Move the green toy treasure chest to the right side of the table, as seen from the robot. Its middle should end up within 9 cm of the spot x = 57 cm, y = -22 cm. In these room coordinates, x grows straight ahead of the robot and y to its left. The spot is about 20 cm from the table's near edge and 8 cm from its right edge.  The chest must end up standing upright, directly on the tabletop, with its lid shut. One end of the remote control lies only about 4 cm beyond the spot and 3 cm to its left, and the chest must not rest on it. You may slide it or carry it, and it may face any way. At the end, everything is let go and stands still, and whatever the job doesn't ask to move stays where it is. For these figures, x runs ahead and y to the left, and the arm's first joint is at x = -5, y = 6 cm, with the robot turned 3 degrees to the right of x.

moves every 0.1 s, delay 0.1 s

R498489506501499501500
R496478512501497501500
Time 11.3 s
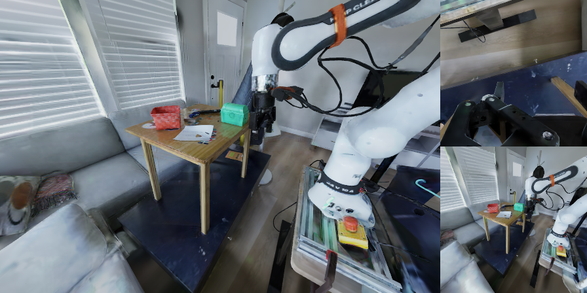C531 R544567377510598486427497431088e643470337

R491462528502495502500
R489450542503493502500
R489452549502493501500
R489460551502493500500
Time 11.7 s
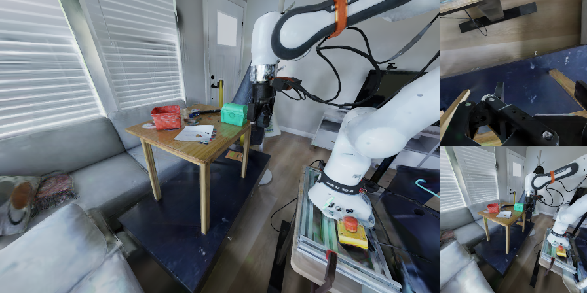C531 R541558383506599489430496429088e642469337

R489469549501493499500
R493480536501495498500
R492484536501495498500
R492484539501494498500
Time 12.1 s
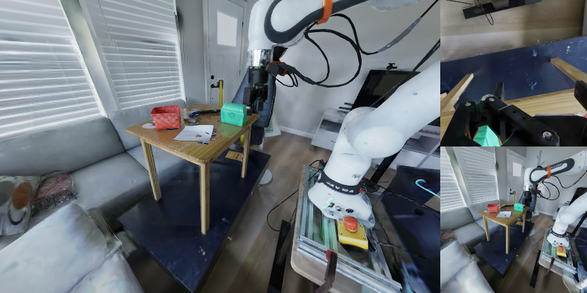C531 R537550395504600492434496425088e637467341

R490482545501493498500
R493485537501495498500
R492487540501495498500
R491488542501494499500
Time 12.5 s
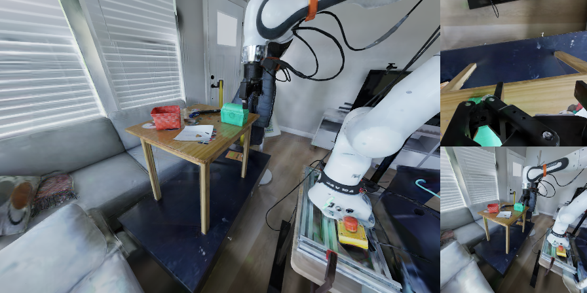C531 R534546406503600493437497423088e632466345

R490487547502494499500
R492489539501495499500
R490491541502495499500
R488492544502494500500
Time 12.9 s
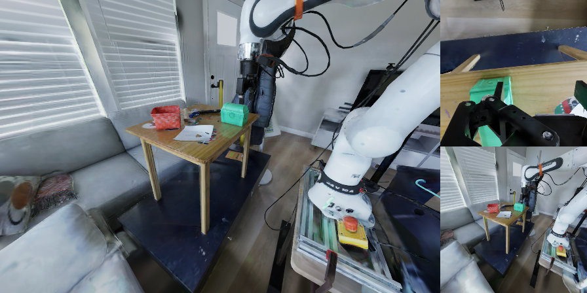C531 R531544416503600495440497420088e626464349

R487492549503494500500
R489493541502495500500
R488494543503495500500
R487495542503495500500
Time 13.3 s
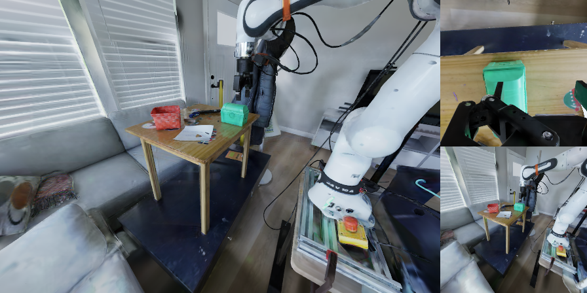C531 R528543427502600496443498418088e620464354

R487495542503495501500
R489495540503495501500
R491496534503495500500
R493496529502496500500
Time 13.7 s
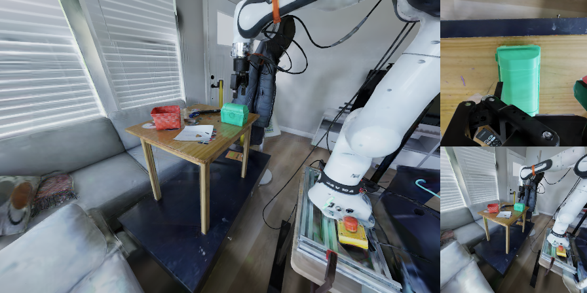C531 R525542436501600497446498416088e615464358

R493496525502496500500
R494495522502497500500
R495496520502497500500
R496496519502497500500
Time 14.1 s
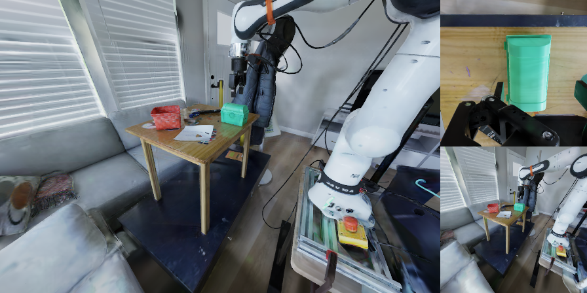C531 R523542441501600498448499415088e611464361

R497496519502497501500
R497496519502498501500
R498496517
R498496513
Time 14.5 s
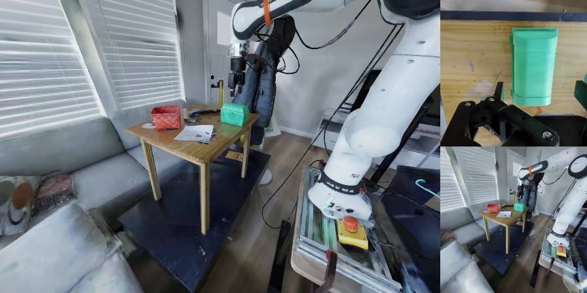C531 R522542444500600499449499414088e610465363

R498496510
R499497508
R499497508
R500497507
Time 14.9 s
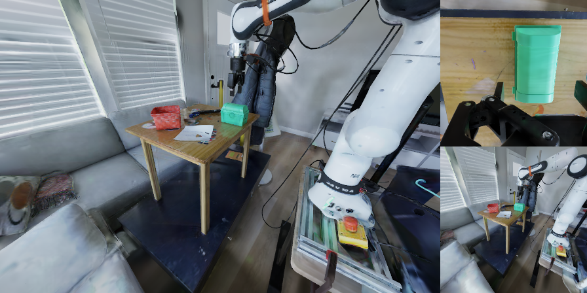C531 R522542446500600499449499414088e609465363

R500498505
R500499503
hold
hold
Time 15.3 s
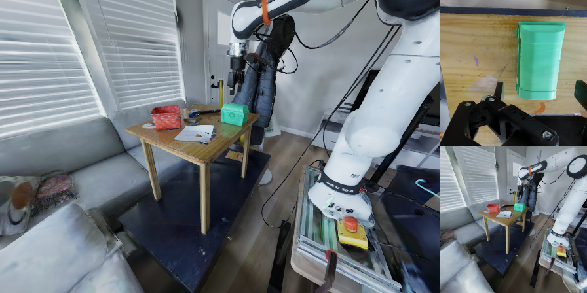C531 R522541447500600500450499413088e609465364

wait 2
R500510493
R499519487
R499530486
R500538485500501500500
R501543487
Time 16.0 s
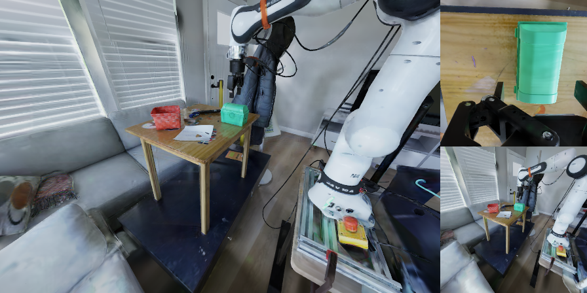C531 R521545446500600500451500413088e608465364

R501542489
R502538490
R501526490
R501521491
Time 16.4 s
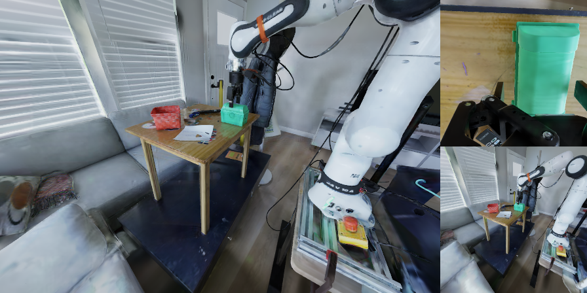C531 R521557446500600500451500413088e607465365

R501517491
R501517491
R501516491
R501515492
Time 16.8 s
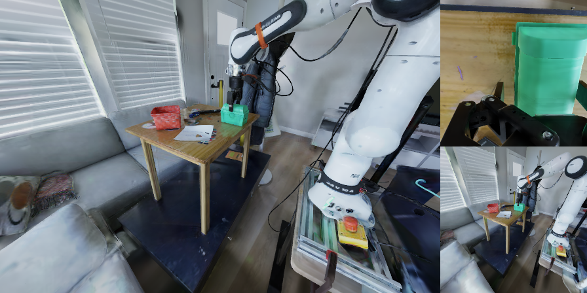C531 R521562445500600500451500413088e606465365

R501514492
R500513492
R501513492
R501511492
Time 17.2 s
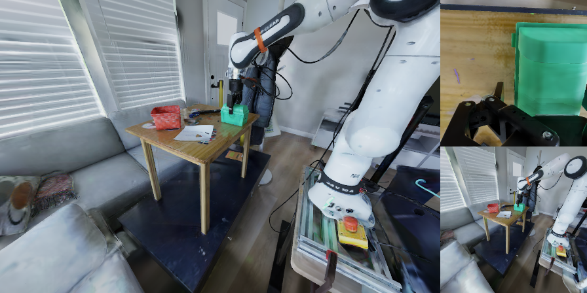C531 R521565445500600500451500413088e606466366

R501508492
R501506492
R501504492
R501503492
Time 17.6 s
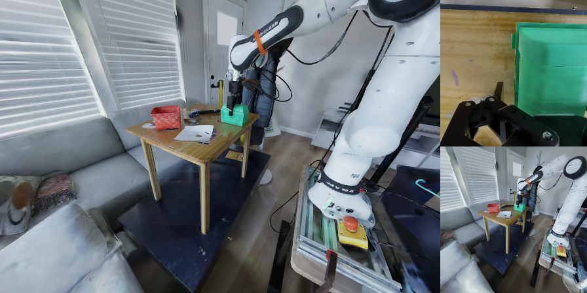C531 R521567445500600500451500413088e605466366

R501503492
R501503492
R500502492
R500501493
R500499495
R501497497
